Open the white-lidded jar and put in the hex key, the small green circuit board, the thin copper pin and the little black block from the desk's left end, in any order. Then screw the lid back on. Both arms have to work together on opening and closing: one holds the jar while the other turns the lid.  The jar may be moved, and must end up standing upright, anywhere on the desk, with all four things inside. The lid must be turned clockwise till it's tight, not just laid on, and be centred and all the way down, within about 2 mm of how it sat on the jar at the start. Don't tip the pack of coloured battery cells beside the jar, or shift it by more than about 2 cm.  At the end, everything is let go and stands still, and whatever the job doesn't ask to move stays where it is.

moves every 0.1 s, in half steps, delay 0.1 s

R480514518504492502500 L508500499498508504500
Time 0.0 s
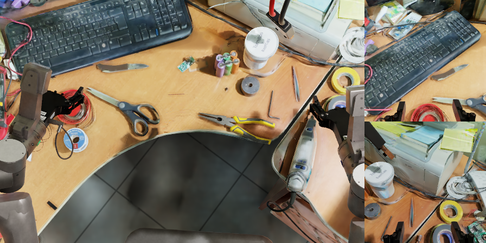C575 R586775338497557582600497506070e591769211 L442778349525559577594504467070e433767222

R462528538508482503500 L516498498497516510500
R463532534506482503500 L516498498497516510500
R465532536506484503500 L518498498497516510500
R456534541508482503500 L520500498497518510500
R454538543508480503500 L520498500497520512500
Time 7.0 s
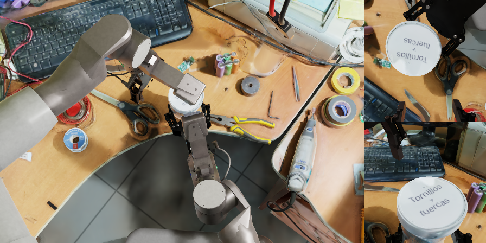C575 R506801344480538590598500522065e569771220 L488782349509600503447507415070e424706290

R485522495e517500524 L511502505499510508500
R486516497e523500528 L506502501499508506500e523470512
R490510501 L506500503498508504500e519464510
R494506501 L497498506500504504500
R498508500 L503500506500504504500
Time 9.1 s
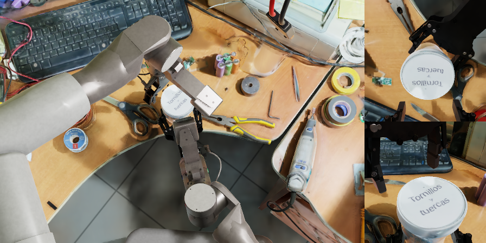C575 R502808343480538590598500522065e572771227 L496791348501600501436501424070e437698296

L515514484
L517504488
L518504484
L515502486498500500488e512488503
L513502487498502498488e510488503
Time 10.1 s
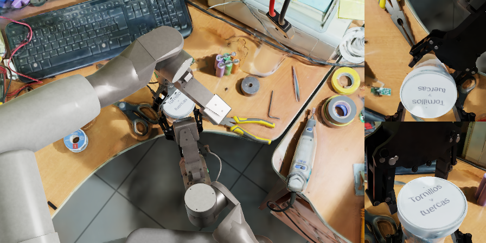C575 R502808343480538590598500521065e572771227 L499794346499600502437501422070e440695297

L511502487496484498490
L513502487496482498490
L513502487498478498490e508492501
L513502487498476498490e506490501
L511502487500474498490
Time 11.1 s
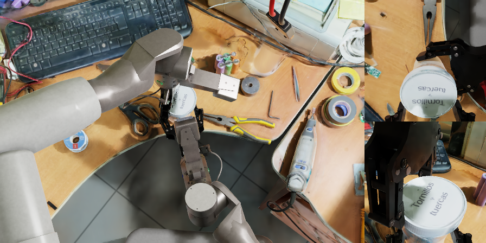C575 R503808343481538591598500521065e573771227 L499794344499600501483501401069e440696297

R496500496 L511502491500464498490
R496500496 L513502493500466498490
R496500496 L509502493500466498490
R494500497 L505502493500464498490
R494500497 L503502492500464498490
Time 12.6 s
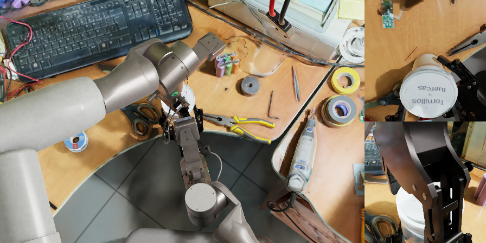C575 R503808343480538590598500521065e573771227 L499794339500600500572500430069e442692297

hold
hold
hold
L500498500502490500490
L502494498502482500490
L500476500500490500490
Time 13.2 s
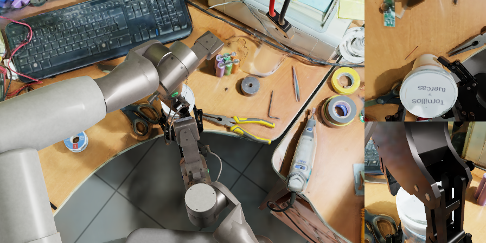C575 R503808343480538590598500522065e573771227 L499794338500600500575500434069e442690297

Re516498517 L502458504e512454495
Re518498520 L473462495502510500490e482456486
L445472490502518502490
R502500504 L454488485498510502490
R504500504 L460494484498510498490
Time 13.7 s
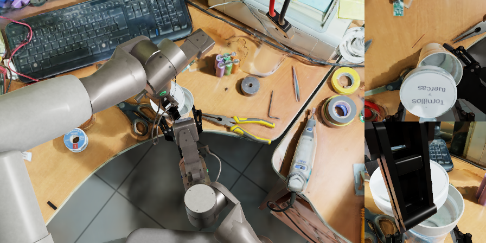C575 R502808342480538590598500522065e575771229 L493787337499600500572501431069e437683294

R504500504 L446498479500518498490e451484477
R504500504e516498517 L433500475498516498490e449478471
R504500504500500500514e516496520 L431498477500518502490
R502500502502498498506 L432500479500518500490
R502500502500500500505 L435500474498518498490
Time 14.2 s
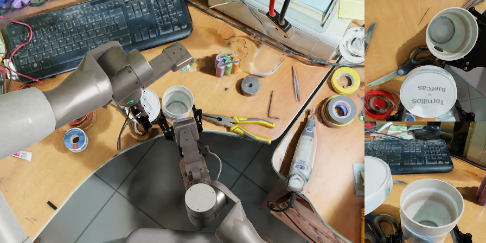C575 R502808343480538590598500522067e576770231 L478786333499600502560502420069e425680288

R498494502 L433502475498516500490e454486464
R498494502 L433506477498516500490e458486464
R498494500e512496517 L433508477498516500490
R504488479e524498502 L446528479498514500490
R510478461 L456548482498512500490
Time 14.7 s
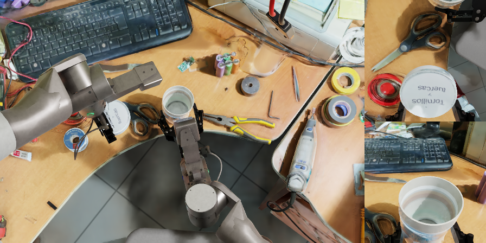C575 R503808342480538590598500522069e578770231 L461788328500600501546501411069e413679279

R509484451 L462554484498510500490e468546485
R526488457492504501500 L477562486e471564495
R543488464486510501500 L497570490
R549486471488512501500 L500570496
R556490480484514502500 L500560498
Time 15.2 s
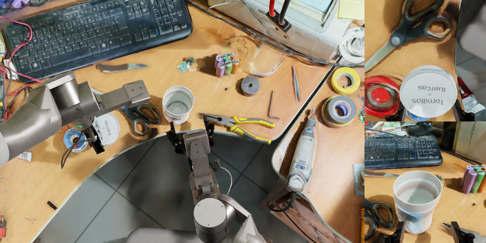C575 R510803333484543589598501518069e584771225 L455803326500600501541501409069e409689278

R569496489480516500500 L500550500e501548506
R566492497482516500500 L500540502e496546502
R564494502482516502500 L502530496
R567494505480516502500 L500522498
R565494506482516502500 L502516504
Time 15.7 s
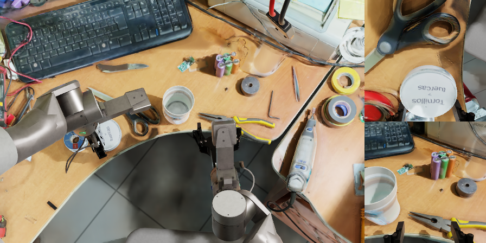C575 R527802331496558582600502504069e586771221 L454814325500600500541500409068e410697280

R562496514484514502460 L502508504500500500514
R563502522482514502460 L502502504
R567498529482516500460
R538494520490510501476
R535500525492508501488
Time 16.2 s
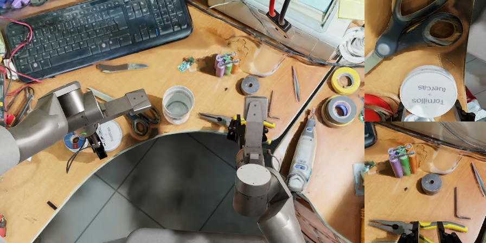C575 R543802335505570572600502491022e584771223 L454816325499600500541500409070e410698280

R547508531486510501500 Le496508496
R561504542486514501500 Le496510496
R535500529492508501500
R533500529492508501500 L489480495
R544506534488510501500 L483460492
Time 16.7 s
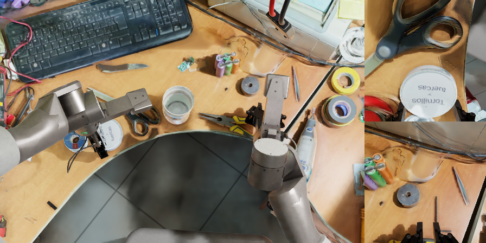C575 R554804342511576564598501483015e582770229 L455815325500600500541500409070e409699280

R535500529492508501500e510490541 L487466495
R511498513e521494524 L489468495
R500498504 L485464491
R498498500 L485462493
L490472497
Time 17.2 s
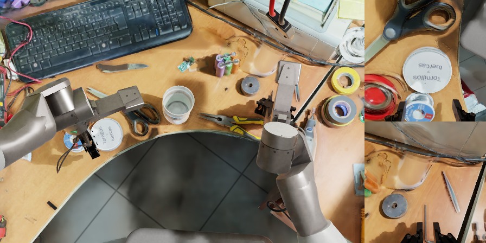C575 R560804346513579560598500479015e582769235 L451806324500600500541500409070e405694275

L492478497
L491482495
Re515496507 L491484495
Re515496507 L494486497
L494486497
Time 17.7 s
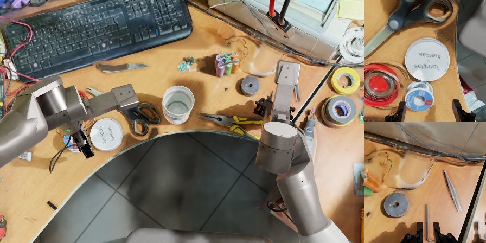C575 R559804346513579559598500479015e584769236 L449801323500600500541500409070e403691272

L494486497e489506487
L494486497e489508487
L500492498
L502496498
hold
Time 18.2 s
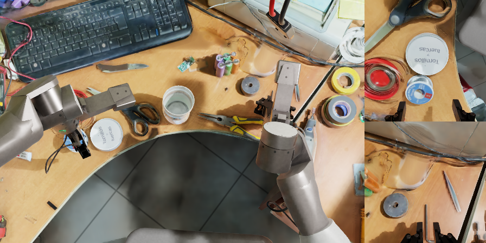C575 R560804346513579559598500479015e584769236 L448798322500600500541500409070e401691270

hold
hold
hold
hold
hold
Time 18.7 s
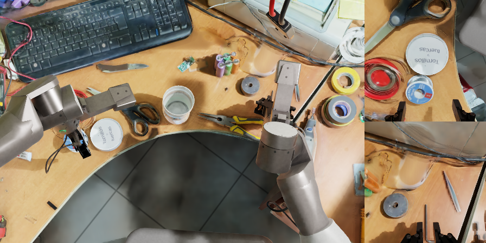C575 R560804346513579559598500479015e584769236 L448798323500600500541500409070e401691270

hold
R504518516 L495504492500506498460
R505534532 L489506487500514496460
R512542537 L484510478499518494460
R512538537500502498500 L481510476499520494479
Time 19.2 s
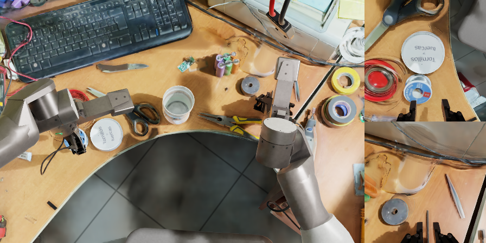C575 R560808350512579560598501479015e585768239 L447799321502600500534500406032e400691267

R509534527 L479512472497522494491e474520462
R504530516 L479510474497522492500e474526458
R501524506 L485512473497520490500
R502518498 L483510476499522492500
R502512496 L481510472499522492500
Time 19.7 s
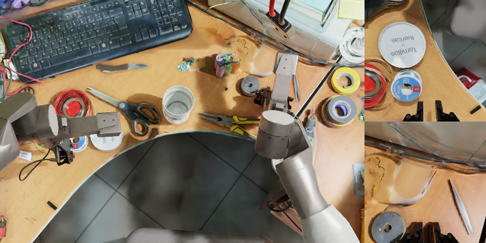C575 R561815355513579560598500478015e586766243 L442802315508600498514497401017e394694259

R501512494 L481510472499522492500e482524458
R501512494 L481508474499522494500e482526460
R501512492 L485506473497522492500
R501514492498500498486 L483504474497522492500
R501514490498500498486 L477504476499520494500
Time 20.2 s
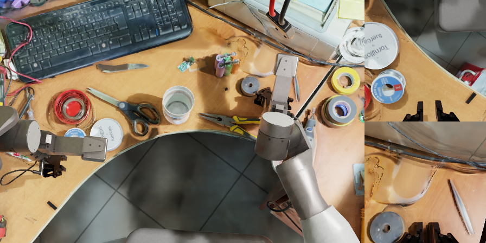C575 R562816355514578561597500478010e586767242 L438803308514599495491496400017e390698249

R497512492498500500495 L477504476499520494500
R497510492e510498503 L479502476499522492500
R499504494e509496505 L477500476499522492500
R500496498 L477500476497520494500
R493474495 L477498476497520494500
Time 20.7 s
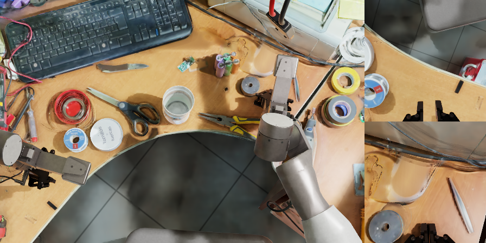C575 R561816355514579560597500477003e587766242 L433804301518598491470496405017e388699242

R489452491500498500498 L477496476499522494500
R467446487508492501498 L480496478499520494500
R454452483514490501498 L482496480499518494500
R458468480512492501498 L484496485500512496500
R454470481512490501498 L487496487500512496500
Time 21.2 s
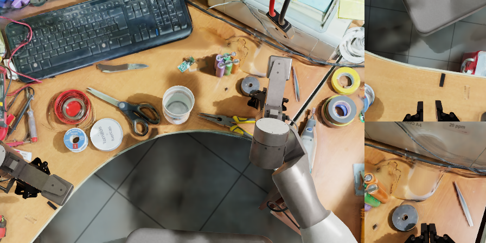C575 R555805352511575565598501482003e587767240 L428802295521597486452497412017e387700237

R448466479514488501498 L487496487500514496500
R442464480514488501498 L485496487500514496500
R444466480514488501498 L485496487500514496500
R442464480516488500498 L485496487500514496500
R443466478514488501498e492506483 L485496489502512496500
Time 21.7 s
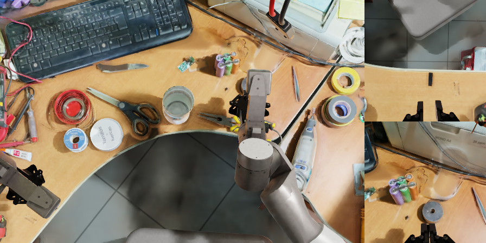C575 R542795348504565576600503492003e587768236 L425802291523596482441499419017e387701234

R441468478514488501498e492506483 L489508495502508496500
R437468476516486500498 L494518499
R437470476514486501498 L495524494498502500500
R439474476514488501498 L497514494
R437472476516488500498 L498506498
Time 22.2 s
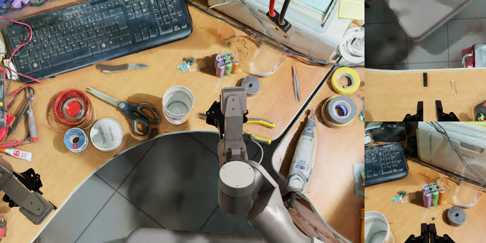C575 R527786343496553584600503503003e587769233 L424804289524595481437500423017e387701234

R435476474516486500498
R435476476516486500498
R441480478514488499498
R450484481512490499498
R460488486510490501498
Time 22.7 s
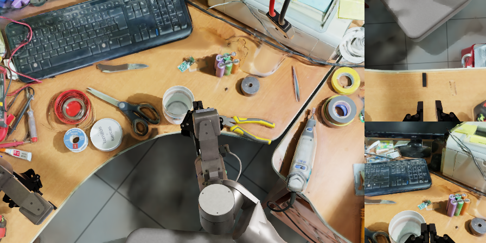C575 R512779337486541590599502514003e586769233 L423805289524595481437500423017e387701234

R477494492506494499498
R485496495504496500498
R481494494504496500498
R481494494506496499498
R483496494
